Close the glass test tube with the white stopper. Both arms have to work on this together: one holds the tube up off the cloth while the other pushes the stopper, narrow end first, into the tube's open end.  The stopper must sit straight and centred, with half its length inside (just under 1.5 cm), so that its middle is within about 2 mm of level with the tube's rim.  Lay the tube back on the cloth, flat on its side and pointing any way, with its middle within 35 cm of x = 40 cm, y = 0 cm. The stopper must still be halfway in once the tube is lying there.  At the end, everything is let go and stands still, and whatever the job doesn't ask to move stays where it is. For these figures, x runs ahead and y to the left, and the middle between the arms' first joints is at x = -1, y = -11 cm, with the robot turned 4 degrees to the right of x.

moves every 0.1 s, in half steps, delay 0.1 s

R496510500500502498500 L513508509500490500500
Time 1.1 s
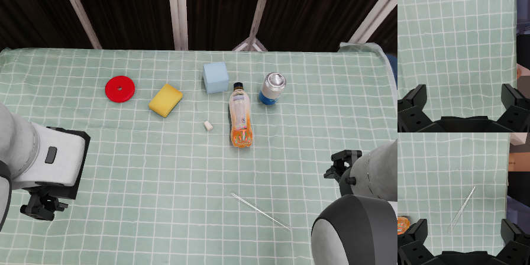C569 R562636267501600498496498400085e553551149 L440634276501600501491501400085e429551159

R494518499500504496500 L524514520500478500500
R490532499501506494494 L543526534500472502494
R490538501499508494494 L548530543500468502494
R492530501498506496500 L539522534500476500495
R494528503498506496500 L535522531500476500500
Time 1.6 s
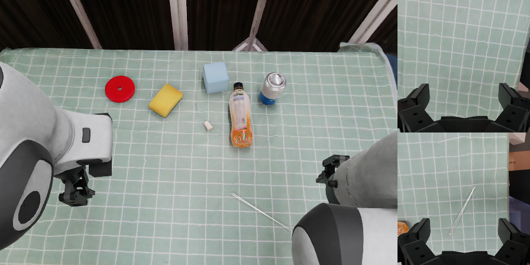C569 R559643267505600498491498400079e552551150 L450640283500600501514501401079e432548167

R492530501501508494500 L539522534500468500500
R492530501501506494500 L539524532500476500500
R492532501501504494493 L541526534498476500494
R494532501498506496493 L539524536500468500494
R494530501498506496500 L539522532500476502500
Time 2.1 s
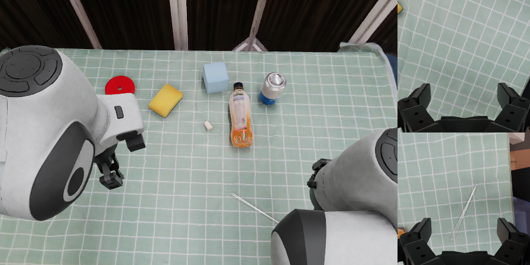C569 R557651267509600497484498401072e551549154 L461646292499600501541501409072e436545181

R492532503498506496500 L541528534498478500500
R492530501501506494500 L537526536500470500500
R494528499499506494500 L535524531500476500500
R494532501499506494494 L541526532500476502494
R494532503498506496494 L539526536500468502494
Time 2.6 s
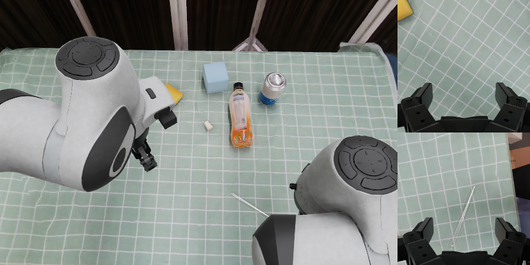C569 R555658267513599495479498402068e549547159 L470653299499600500562501422068e438544195

R494530503500504496500 L535524533500476502500
R494532499500506496500 L537530532498476500500
R494532499499508494500 L537528536500470500500
R494530501499506494500 L537526532500478502500
R494532503498504496494 L539530532498476502493
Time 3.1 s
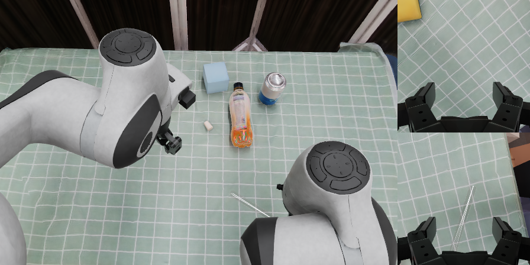C569 R553666266516599494474498404066e549546165 L480660307499600499577501436066e439545207

R496532502498506496494 L539528536500468500493
R494530501498506496500 L535526531500476500500
R494532503499506494500 L539534530500476502500
R496532502499506494500 L539532534500470502500
R496530502498504496500 L535528531500478500500
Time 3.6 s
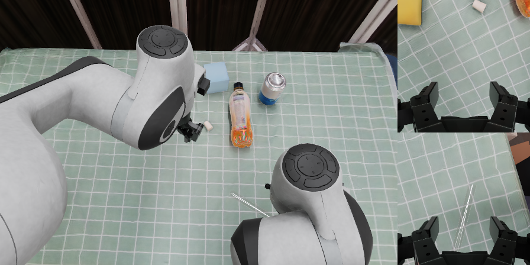C569 R551674266520598492468498405060e548544174 L490668315499600498592501460059e441550223

R494532503500506496493 L535534531498476500494
R496532502499508494493 L533534533500468502494
R494530501498504496500 L535530529500476502500
R496532504498504496500 L538536528498476500500
R500532504499508494500 L533536533500470500500
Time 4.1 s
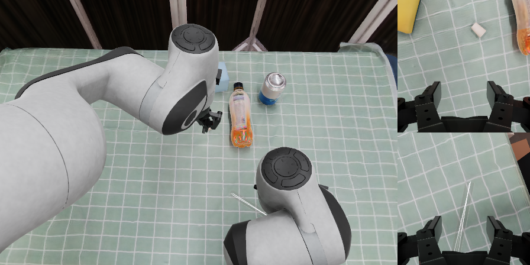C569 R550681267522597490463499407053e548544183 L498676321499600497598500481053e443556235

R496530500498506496500 L529534531500478500500
R496532504498506496494 L534542527500476502494
R500532504499506494494 L529540529500466502494
R496528502498504496500 L524532522500476500500
R496526504498506498500 L522534518500478500500
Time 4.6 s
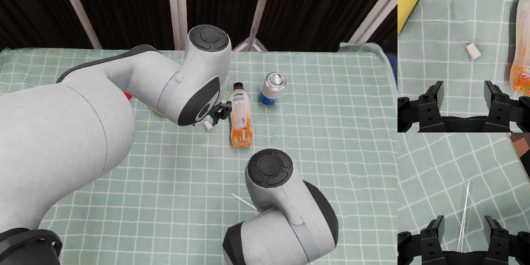C569 R549690266525596487458499409047e549544194 L506686328500600496600500508047e448564245

R502518502498506496500 L512530517500472500500
R500520502498504496500 L517528516500478500500
R498520502498506496500 L517530510498478500500
R502514502498506496500 L509522509500476500500
R498514500496504496500 L505520509500478500500
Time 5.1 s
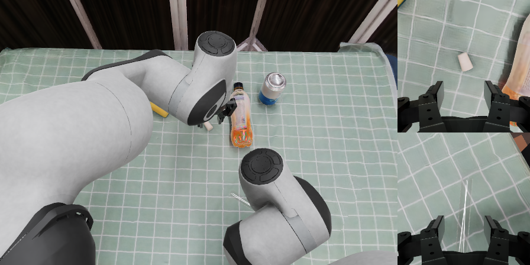C569 R549694266528595484453499412047e551545201 L509693331501600496595501530047e451569249

R500510502 L508518505500484500500
R502508502498504496500 L506514503500484500500
R500508502498506496500 L504512504500478500500
R500510502498504496500 L502516502500476500500
R500508502498504498500 L502516502498482500500
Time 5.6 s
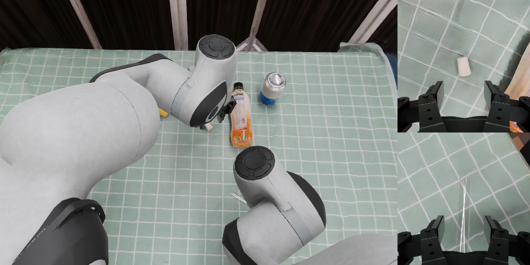C569 R549696267530594482450499413047e552546205 L510696332501600496589501545047e453571250

R502506500498504498500 L504512502500482500500
R500506500496504498500 L502508502500478500500
R500504502 L502504502500486500500
hold
hold
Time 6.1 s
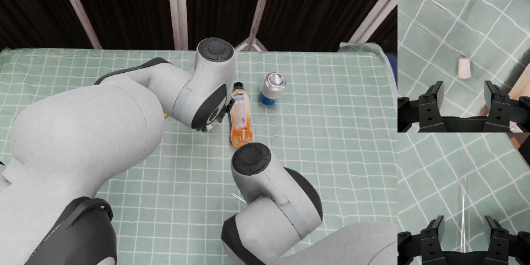C569 R549697267530593480448498415047e553547208 L510698332502600496583501556047e454572251

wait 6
R500516500 L500516500
R500528502 L500530500
R498530504 L500530500
R500522504 L500520502
R502514504 L500512502
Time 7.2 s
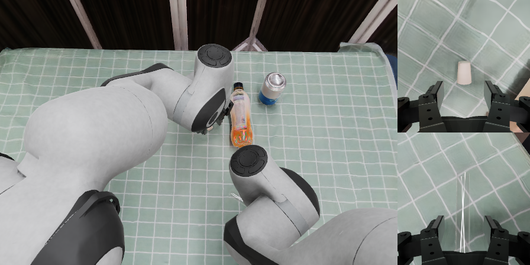C569 R549702267531593479448498415047e554549214 L510703332502600495583501556047e455574253

R500516500 L500514502
R500514500502502500500 L500514500
R500512502 L500510502
R500512502 L500510502
R500512500 L500512500
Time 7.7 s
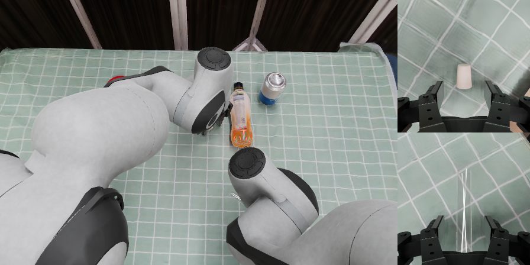C569 R549705267531593480447499415047e555550217 L510706332502600495583501556047e456576254

R500508502 L500510500
R500504502 L500504502
R500504502500500500460 L498502502500500500460
R500504500500500500460 L498502500500500500460
R500502502500500500460 L500502500500500500460
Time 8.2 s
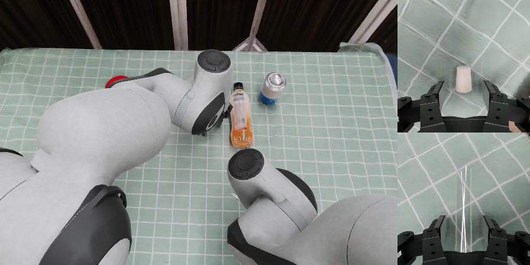C569 R549707267531593480447499415029e556551219 L510708332502600495583501556031e456577254

R500500500500500500466 L500500500500500500465
R500500500500500500476 L500500500500500500473
R500500500500500500481 L500500500500500500482
R500500500500500500481 L500500500500500500485
R500500500500500500481 L500500500500500500485
